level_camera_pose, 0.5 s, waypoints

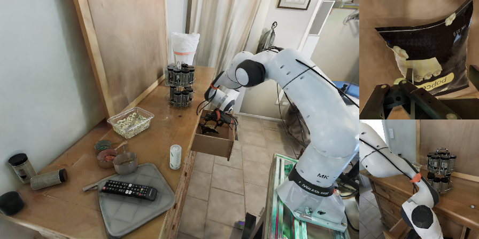R 257 719 1058, -30 94 15, -94 -32 13, 76. Camera 515, 3 54 84, 100 -5 0
R564680515470594515406468513076

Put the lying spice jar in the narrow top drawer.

R572638507470594515406468511076
